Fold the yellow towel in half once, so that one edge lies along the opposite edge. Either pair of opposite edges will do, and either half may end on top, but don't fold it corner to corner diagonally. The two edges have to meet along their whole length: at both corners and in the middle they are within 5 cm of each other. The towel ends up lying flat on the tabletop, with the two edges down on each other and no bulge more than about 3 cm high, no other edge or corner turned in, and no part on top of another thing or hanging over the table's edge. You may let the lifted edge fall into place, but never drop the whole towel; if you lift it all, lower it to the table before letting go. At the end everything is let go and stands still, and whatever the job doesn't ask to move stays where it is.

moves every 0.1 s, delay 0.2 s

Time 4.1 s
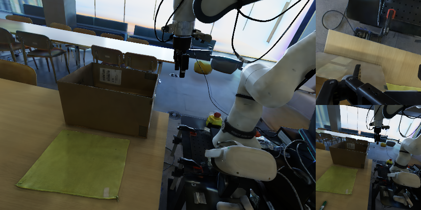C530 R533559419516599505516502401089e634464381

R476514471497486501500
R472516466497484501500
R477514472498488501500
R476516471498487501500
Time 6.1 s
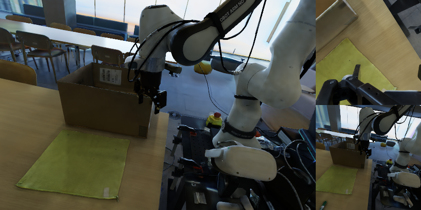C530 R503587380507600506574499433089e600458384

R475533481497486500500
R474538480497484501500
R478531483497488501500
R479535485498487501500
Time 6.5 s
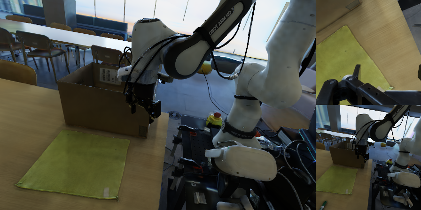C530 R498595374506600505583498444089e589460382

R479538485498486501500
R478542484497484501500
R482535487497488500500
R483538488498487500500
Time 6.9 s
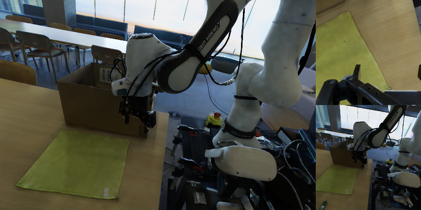C530 R494606370504600505589498455089e579462379

R482540489498486501500
R481545488497484502500
R484537491497488501500
R485540493497487501500
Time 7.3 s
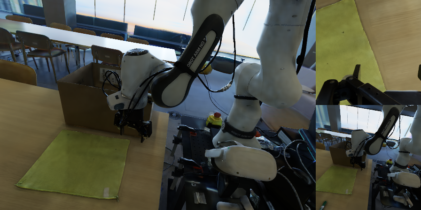C530 R491616367504600504595498468089e568467377

R485542495497486501500
R485547496497485502500
R487538497498488502500
R488538498498490501500
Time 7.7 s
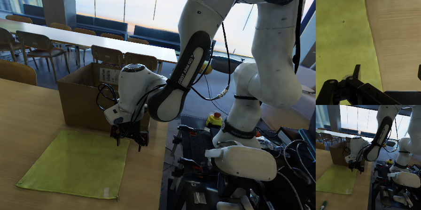C530 R490628365503600502598498481089e558472375

R488534498498492501500
R488531499498493501500
R489528500499494502500
R489525501499494502500
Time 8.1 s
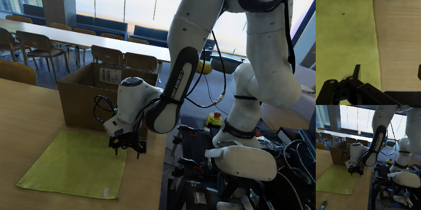C530 R489638363502600501599498490089e550479374

R490519501499495502500
R491515501499496501500
R491513501
R491512501
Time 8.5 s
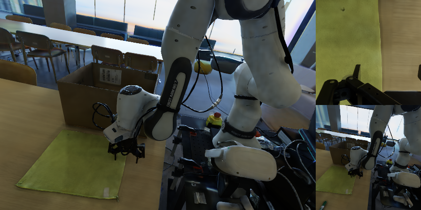C530 R488645363502600501600498494089e545484374

R491512501
R492512501
R492511501
R492508501
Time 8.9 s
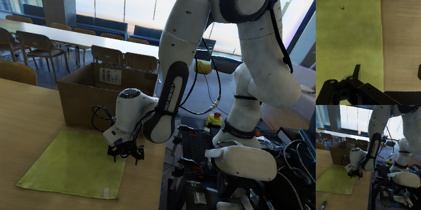C530 R488648363502600501600498494089e543486373

R492505501
R492503502
R493502502
R494502502
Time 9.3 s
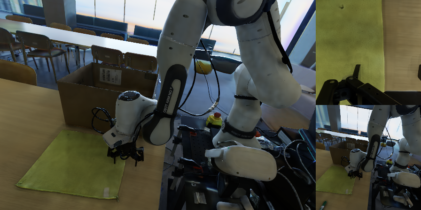C530 R487650363502600501600498495089e542488373

R497502501
R498501500
hold
hold
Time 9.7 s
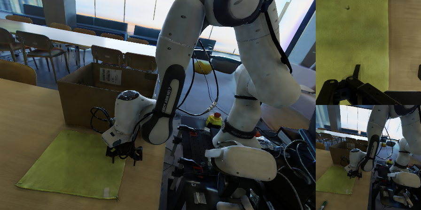C530 R486650364501600500600499496089e541488374

hold
hold
hold
hold
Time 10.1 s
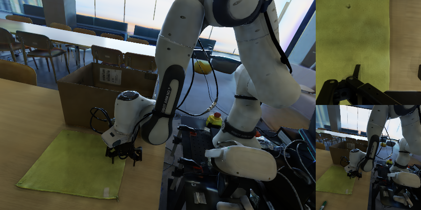C530 R486650363501600500600499496089e541489375

R501503500500500500460
R500506500500500500460
R500507500500500500460
R500506500500500500460
R499504500500500500460
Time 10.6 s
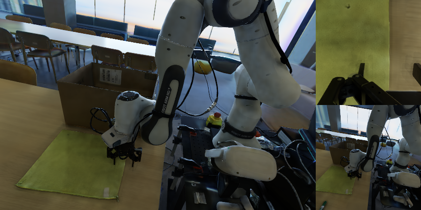C530 R486651363501600500600499496072e540489375

R499502500500500500460
R500502501501500500460
R503503501501500499461
R506504501501500499471
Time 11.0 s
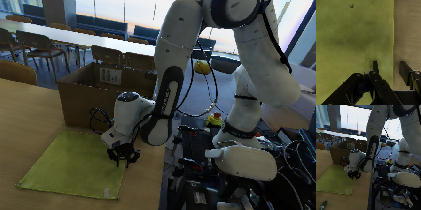C530 R485651363500600500600500496034e540489374

R506504502501501499480
R505504501501501499489
R505504501501501499491
R505504501501501499491
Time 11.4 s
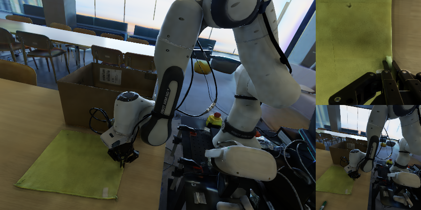C530 R484651363500600500600500497009e540489374

R505503501501501499491
R504503501
R504503501
R504503501
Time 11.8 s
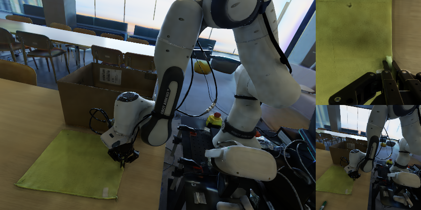C530 R485651363500600500600500497009e540490374

R504503501
R504503501
R504503501
R504503501
R504502501
R504502501
R503502501
R503502501
R501493501
R499483501500501501491
R494466500
R489449500499501503491
R480432500499501504491
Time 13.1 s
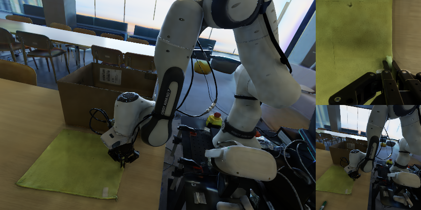C530 R485651363500600500600500497009e541489374

R473421501499501505491
R466419501499501506491
R461421501499501506491
R454430501498500505491
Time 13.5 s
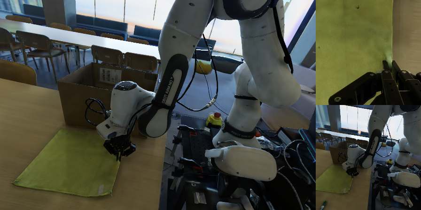C530 R479639363497600500600503496009e546483375

R448438501498500505491
R445450501498499504491
R445460501499499504491
R450467500499499503491
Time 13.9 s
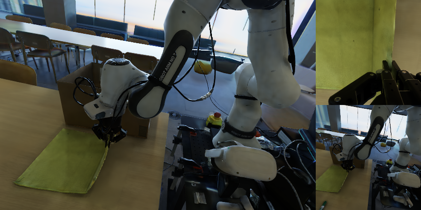C530 R466622364491600500599509495009e553476377

R449475499498498503491
R446481500498498504491
R446485500498498504491
R444490500498498503491
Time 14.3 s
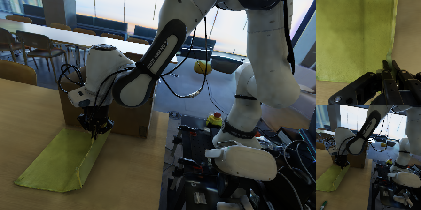C530 R454614364488599500599512494009e551477377

R442493499498498503491
R443494499498498503491
R442498499498498504491
R441501499499498504491
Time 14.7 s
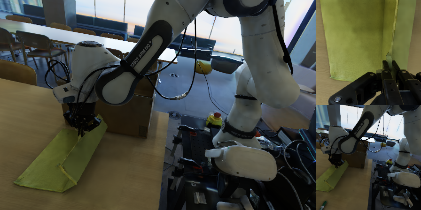C530 R441614365484599500599516494009e545483378

R444502499499498504491
R444507499499498504492
R444510500498498504492
R446511501498498504492
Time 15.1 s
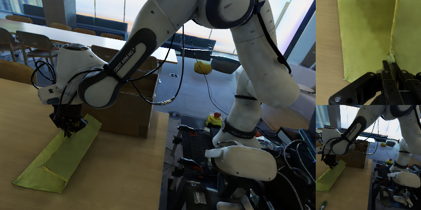C530 R428618364481598499598519494009e538492378

R447515502499498504492
R449518501499498504492
R452519501499498504491
R456526501498498504491
